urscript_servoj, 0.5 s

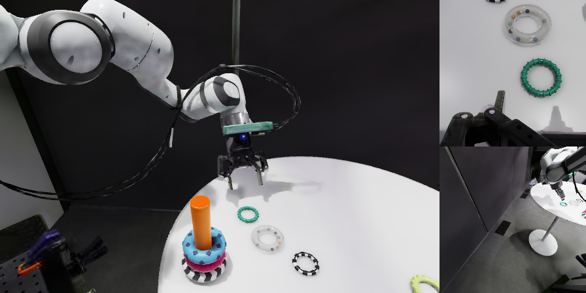R joints 8 60 -8 -67 -26 102 -45, 663 -105 64, -32 -56 -76, -87 50 0, 87. Camera 205 -488 536, 59 64 -49, 73 -68 -1
servoj([0.1380, 1.0461, -0.1412, -1.1683, -0.4568, 1.7814, -0.7934])
rq_move(1)

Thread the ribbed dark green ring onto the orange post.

servoj([0.1410, 1.0131, -0.1456, -1.2320, -0.4530, 1.8079, -0.7922])
